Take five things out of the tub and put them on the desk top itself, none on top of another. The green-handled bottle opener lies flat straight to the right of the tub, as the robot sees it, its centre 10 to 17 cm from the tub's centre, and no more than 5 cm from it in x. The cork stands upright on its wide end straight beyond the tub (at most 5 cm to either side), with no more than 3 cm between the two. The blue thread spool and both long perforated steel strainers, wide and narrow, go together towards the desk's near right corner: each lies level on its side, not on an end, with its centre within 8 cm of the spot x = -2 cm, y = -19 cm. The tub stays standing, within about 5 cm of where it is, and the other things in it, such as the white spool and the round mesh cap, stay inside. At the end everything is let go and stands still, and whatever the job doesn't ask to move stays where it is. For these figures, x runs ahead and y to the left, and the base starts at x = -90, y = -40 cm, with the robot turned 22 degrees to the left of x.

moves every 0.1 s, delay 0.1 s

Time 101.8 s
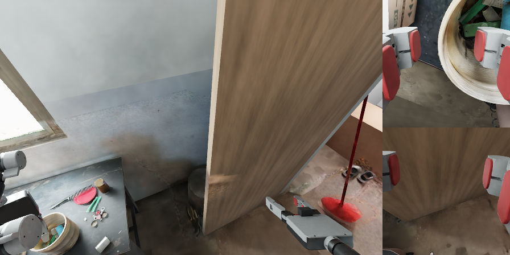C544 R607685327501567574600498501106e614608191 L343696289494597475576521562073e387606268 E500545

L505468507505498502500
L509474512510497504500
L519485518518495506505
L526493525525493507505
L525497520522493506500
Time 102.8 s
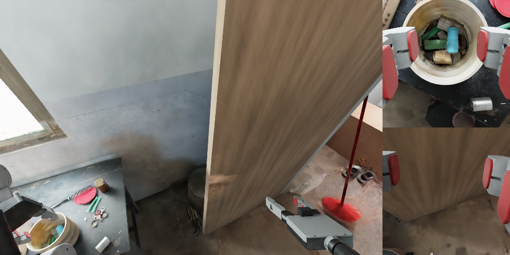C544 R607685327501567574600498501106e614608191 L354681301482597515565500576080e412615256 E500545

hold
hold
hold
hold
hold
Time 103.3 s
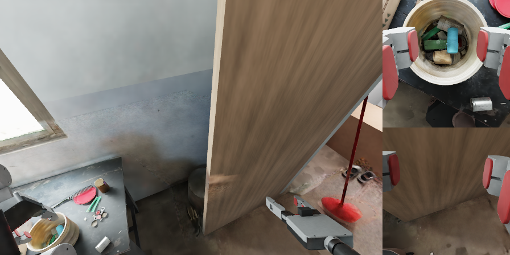C544 R607685327501567574600498501106e614608191 L354681301482597515565500576080e412615256 E500545

hold
hold
hold
hold
hold
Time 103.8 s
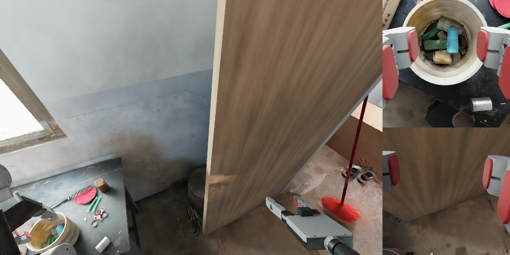C544 R607685327501567574600498501106e614608191 L354681301482597515565500576080e412615256 E500545

hold
hold
hold
hold
hold
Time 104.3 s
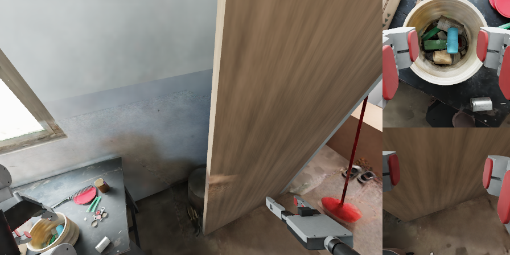C544 R607685327501567574600498501106e614608191 L354681301482597515565500576080e412615256 E500545

hold
hold
hold
hold
hold
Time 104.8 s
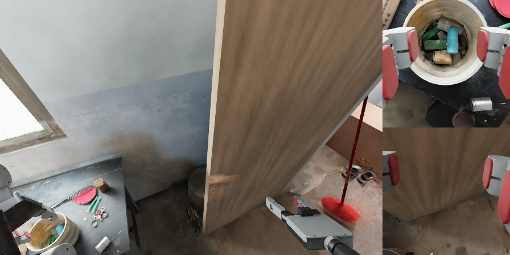C544 R607685327501567574600498501106e614608191 L354681301482597515564500576080e412615256 E500545

hold
hold
L502504502500500494482
L503507504501500488482
L500506506502500487482
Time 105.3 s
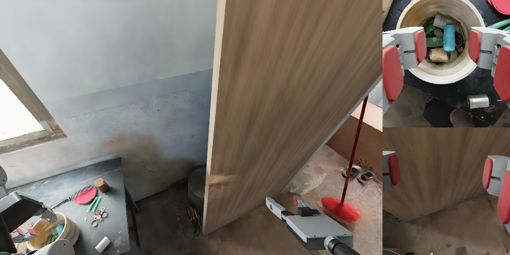C544 R607685327501567574600498501106e614608191 L355682302488598516565495576058e409615257 E500545

L499507504501499487485
L499513502500499492500
L499519502500500497500
L501527500
L500533499
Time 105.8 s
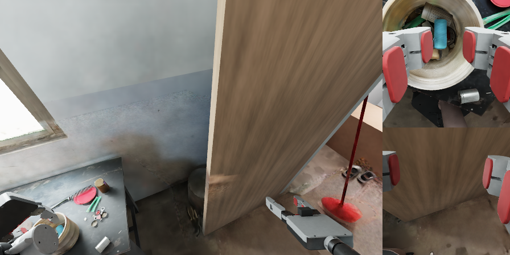C544 R607685327501567574600498501106e614608191 L355690305503598517563485576043e399613259 E500545

L501534498
L501533499
L502527500502500498500
L503521502504500496500
L502514501502500497500
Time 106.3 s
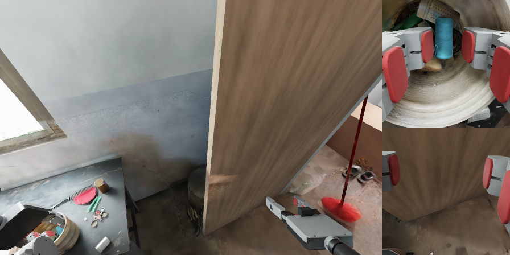C544 R607685327501567574600498501106e614608191 L356706305506598519563481576042e401615254 E500545

L500509500
L500508501
L500508499
L500504499500500500481
L500501500500500500482
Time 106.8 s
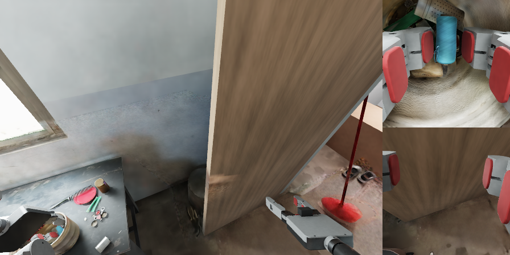C544 R607685327501567574600498501106e614608191 L356711305507598520562480576033e400616252 E500545

hold
hold
hold
hold
hold
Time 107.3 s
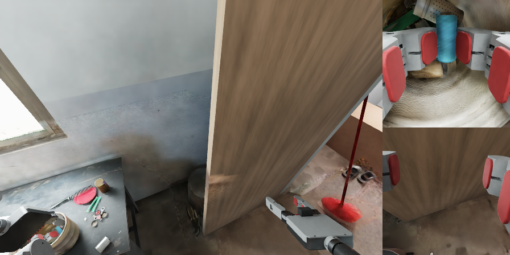C544 R607685327501567574600498501106e614608191 L356711305507598520562479576023e399616252 E500545

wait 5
L500494499
L499489499
L498486498495500501500
L498484496490500503500
L498482498490500503500
L497482498491501503500
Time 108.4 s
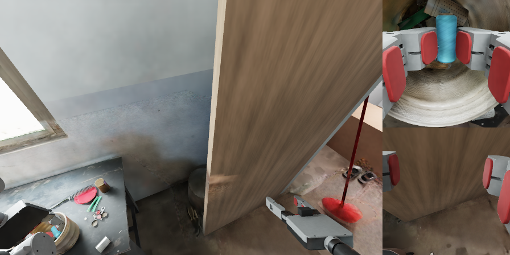C544 R607685327501567574600498501106e614608191 L355705303505599511562489578023e399614257 E500545

L498479499496501503500
L498477497
L498477497502500501500
L498477497502500502500
L499473498
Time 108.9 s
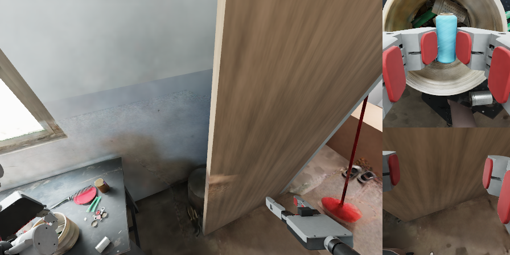C544 R607685327501567574600498501106e614608191 L354693301501600506563495577023e398612262 E500545

L499468501
L499472502
L498477503
L499488501
L499497501
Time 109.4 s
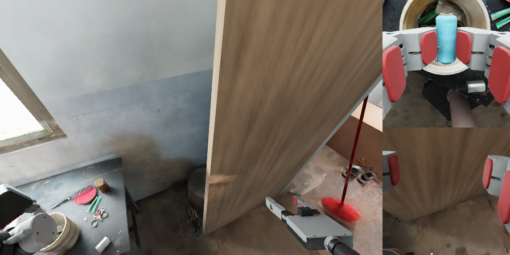C544 R607685327501567574600498501106e614608191 L354680301501600506563495578023e396609267 E500545

hold
hold
L502498499497517501500
L504497498495534501500
L508498500496529501500
L512499503497520501500
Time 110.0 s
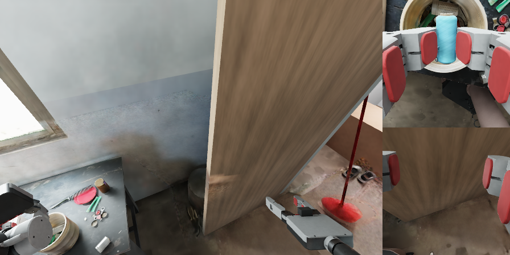C544 R607685327501567574600498501106e614608191 L355679301501600502583498556023e394609267 E500545

L525500509499521501500
L535501514500523500500
L540501517500525500500
L542501517500526500500
L544505511500525500500
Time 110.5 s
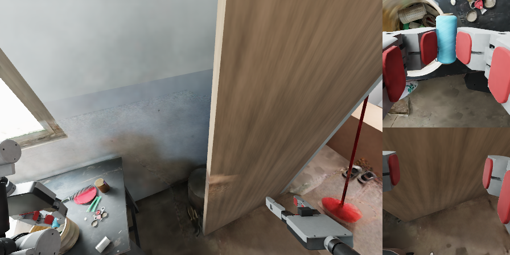C544 R607685327501567574600498501106e614608191 L372679307500600500599500514023e399611266 E500545

L544509507500525500500
L541517497500520500500
L539522489500516500500
L538524485499515500500
L537524485499514500500
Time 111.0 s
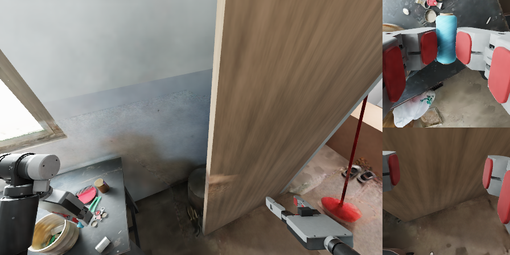C544 R607685327501567574600498501106e614608191 L394687307499600500597501476023e408616258 E500545

L537525484500514499500
L537525484500515499500
L536525484499515500500
L536525484499514500500
L527526488500511500500
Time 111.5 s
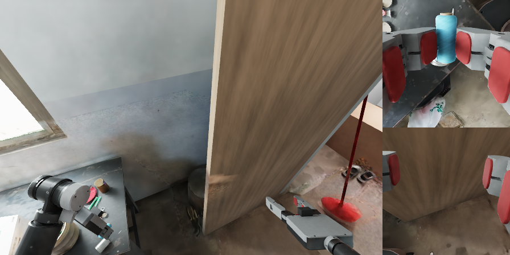C544 R607685327501567574600498501106e614608191 L414700300500600501587500450023e414620245 E500545

L517527491500507500500
L509528495499503500500
L503528497
L500524498
L499521499
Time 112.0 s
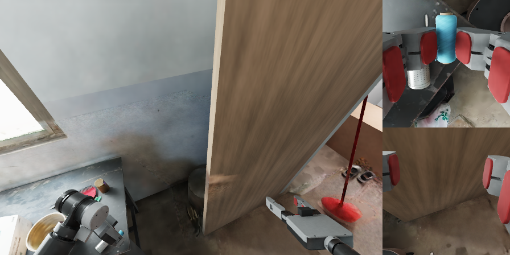C544 R607685327501567574600498501106e614608191 L421714298500600501581500442023e414621239 E500545

L499514499
L500508499
L500506500
L499507500
L499504500
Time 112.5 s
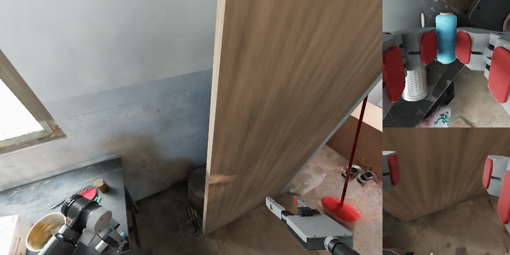C544 R607685327501567574600498501106e614608191 L421721298500600500581500442023e413621238 E500545

hold
hold
hold
L500500500500500500505
L500500500500500500505
hold
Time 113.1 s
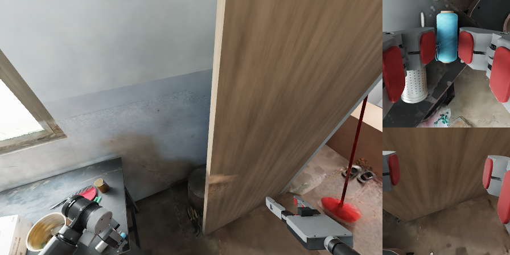C544 R607685327501567574600498501106e614608191 L421722298500600500581500442028e413621238 E500545

hold
hold
L500500500500500500506
L500500500500500500507
hold
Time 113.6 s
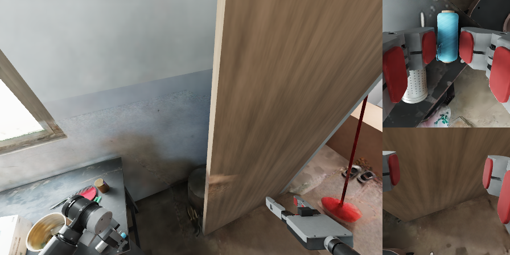C544 R607685327501567574600498501106e614608191 L421722298500600500581500442032e413621238 E500545

hold
hold
hold
hold
L500499500500500500507
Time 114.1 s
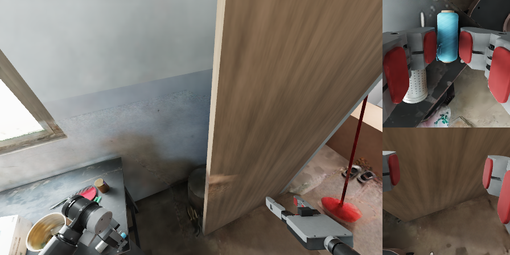C544 R607685327501567574600498501106e614608191 L421722298500600500581500442033e413621238 E500545

L500499500500500500505
hold
hold
hold
hold
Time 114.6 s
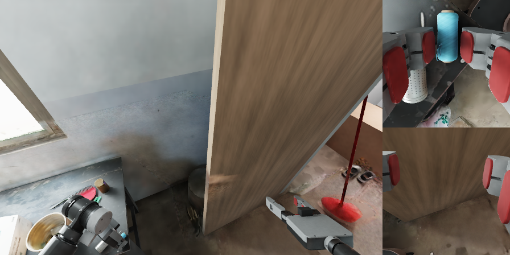C544 R607685327501567574600498501106e614608191 L421722298500600500581500442037e413621238 E500545

hold
hold
hold
hold
hold
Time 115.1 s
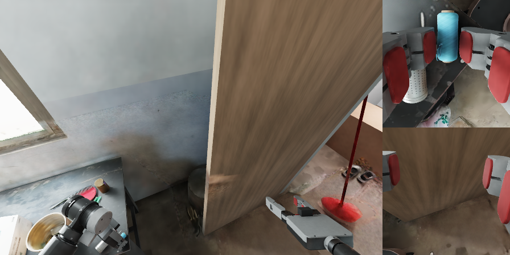C544 R607685327501567574600498501106e614608191 L421722298500600500581500442035e413621238 E500545

hold
hold
hold
hold
L500490499
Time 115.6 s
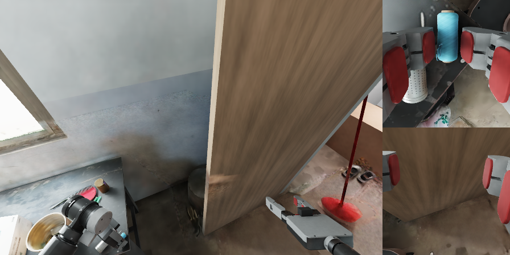C544 R607685327501567574600498501106e614608191 L421722298500600500581500442037e413621238 E500545

L500480500
L499476502
L498475502
L489474504502492500500
L481472506504483501500
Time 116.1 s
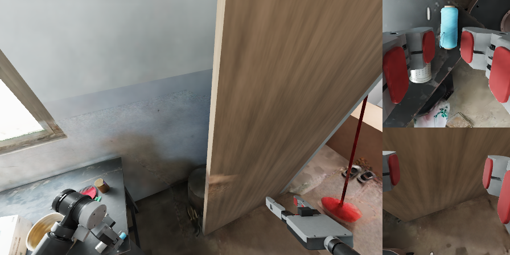C544 R607685327501567574600498501106e614608191 L419711297500600500583500444038e414621239 E500545

L473469507505478501500
L468466509505475500500
L466466509505473500500
L465466510505473501500
L464467509505474501500
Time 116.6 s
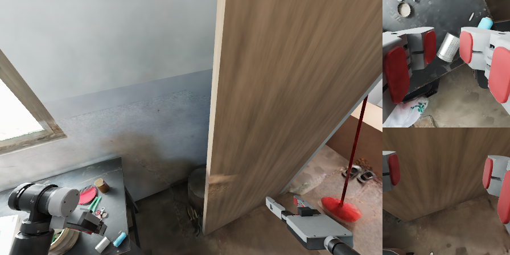C544 R607685327501567574600498501106e614608191 L403693301496600508599505486035e417620242 E500545

L462468509506473500500
L457479505506472500515
L453489502505473501514
L450494498505473501516
L449497497505473501513
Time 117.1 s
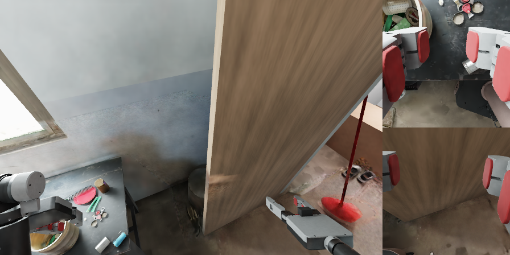C544 R607685327501567574600498501106e614608191 L380682303490598514592504538056e415618249 E500545

L451499496504474501514
L453499496504475501513
L464498497504481500509e497495511
L474499498503487500505e501495511
L487500499501493500500
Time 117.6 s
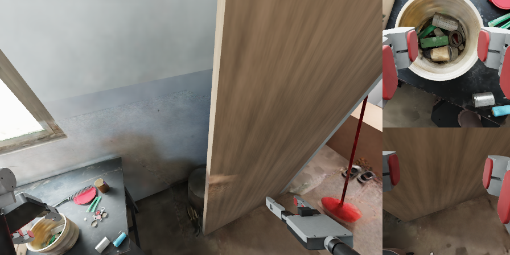C544 R607685327501567574600498501106e614608191 L356681302482597516568501573079e411617253 E500545

L497499500
hold
hold
hold
hold
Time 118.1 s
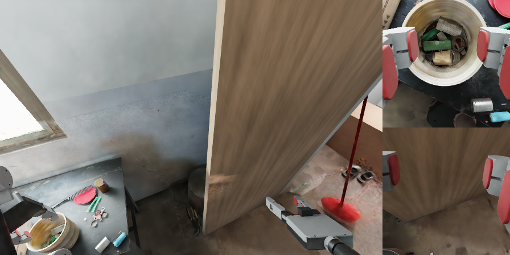C544 R607685327501567574600498501106e614608191 L354681302482597516565500576079e411616254 E500545

hold
hold
hold
hold
hold
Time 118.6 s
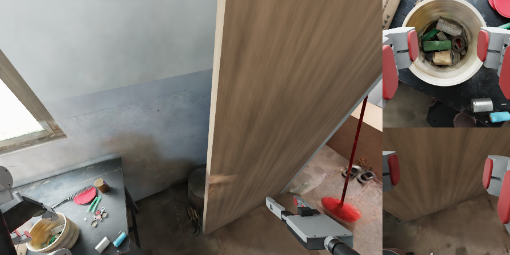C544 R607685327501567574600498501106e614608191 L354681302482597516565500576079e411616254 E500545

hold
hold
hold
hold
hold
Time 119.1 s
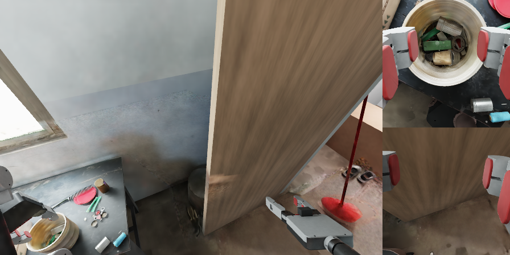C544 R607685327501567574600498501106e614608191 L354681302482597516565500576079e411616254 E500545

hold
hold
hold
hold
hold
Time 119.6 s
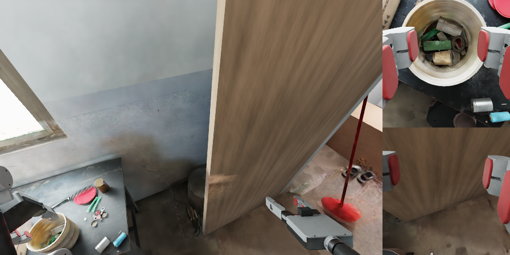C544 R607685327501567574600498501106e614608191 L354681302481597516565500576079e411616254 E500545

hold
hold
hold
hold
hold
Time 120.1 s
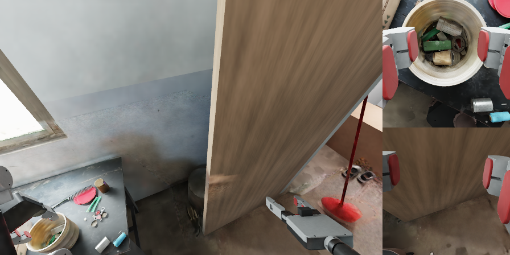C544 R607685327501567574600498501106e614608191 L354681302481597516565500576079e411616254 E500545

hold
hold
hold
hold
hold
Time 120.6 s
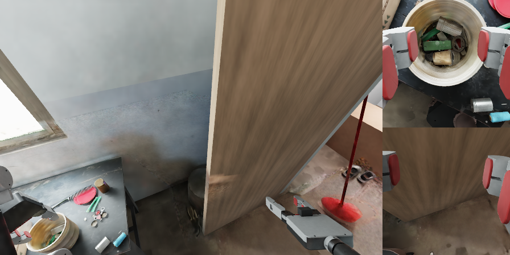C544 R607685327501567574600498501106e614608191 L354681302481597516565500576080e411616254 E500545

hold
hold
hold
hold
hold
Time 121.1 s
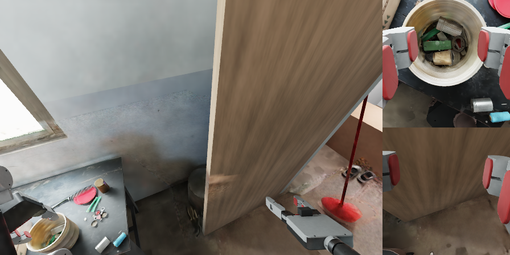C544 R607685327501567574600498501106e614608191 L354681302481597516565500576080e411616254 E500545

hold
hold
hold
hold
hold
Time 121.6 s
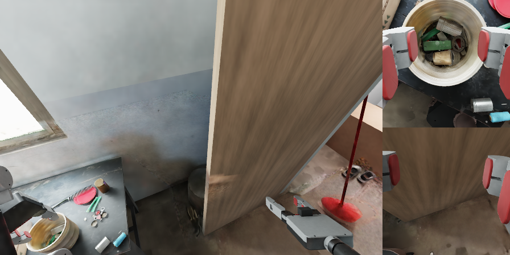C544 R607685327501567574600498501106e614608191 L354681302481597516565500576080e411616254 E500545

hold
hold
hold
hold
hold
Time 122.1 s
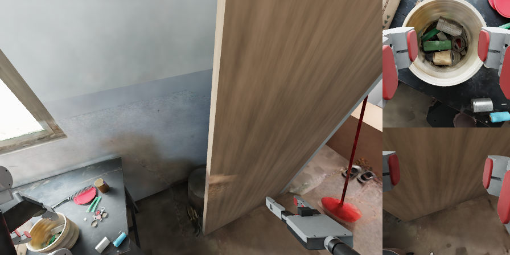C544 R607685327501567574600498501106e614608191 L354681302481597516565500576081e411616254 E500545

hold
hold
hold
hold
hold
